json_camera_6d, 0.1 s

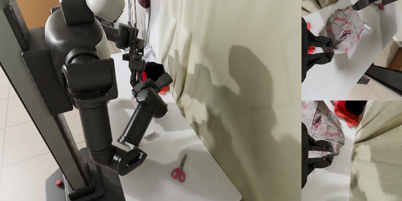R 66 45 1145, 40 37 84, 51 67 -54, 9. L -84 -70 1263, -6 95 32, -92 -18 35, 9. Camera 931, 0 -71 -70
{"right": {"position": [0.066, 0.045, 1.145], "rotation": [0.762, -0.643, -0.079, 0.510, 0.670, -0.540], "gripper": 0.009}, "left": {"position": [-0.084, -0.070, 1.263], "rotation": [-0.386, 0.275, -0.881, -0.921, -0.177, 0.348], "gripper": 0.009}}

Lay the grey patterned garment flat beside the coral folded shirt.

{"right": {"position": [0.053, 0.054, 1.153], "rotation": [0.762, -0.643, -0.073, 0.514, 0.670, -0.536], "gripper": 0.000}, "left": {"position": [-0.097, -0.061, 1.272], "rotation": [-0.387, 0.272, -0.881, -0.920, -0.182, 0.348], "gripper": 0.000}}
